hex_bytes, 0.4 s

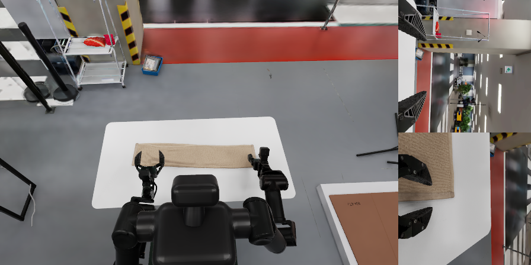R 384 1344 706, 2 62 78, 100 0 -2, 47. L -243 1147 639, -6 -7 100, 100 -4 5, 95. Camera 1374, 2 84 54, 100 -2 0

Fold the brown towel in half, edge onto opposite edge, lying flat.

7C67D485E800800800860800800800800800800000
